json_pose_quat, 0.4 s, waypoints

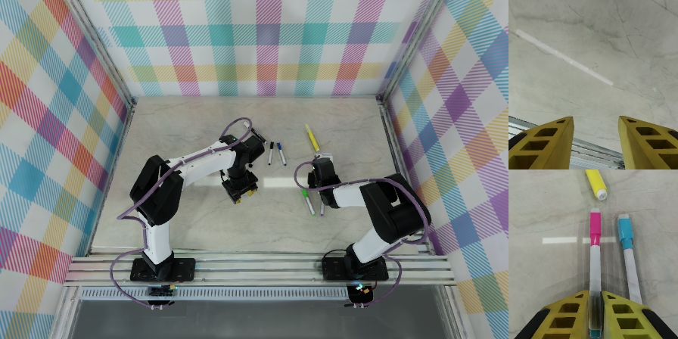R 338 -230 23, 70 -5 -71, -4 -100 3, 8. L 226 48 81, -17 -10 -98, 56 -83 -1, 36. Camera -169 1 952, 50 1 -87, 0 -100 -1
{"right": {"position": [0.338, -0.230, 0.023], "rotation": [0.020, 0.925, -0.015, 0.379], "gripper": 0.008}, "left": {"position": [0.226, 0.048, 0.081], "rotation": [0.024, 0.952, 0.290, -0.094], "gripper": 0.036}}

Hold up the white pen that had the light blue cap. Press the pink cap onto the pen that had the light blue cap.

{"right": {"position": [0.337, -0.226, 0.014], "rotation": [0.004, 0.924, 0.002, 0.383], "gripper": 0.000}, "left": {"gripper": 0.038}}
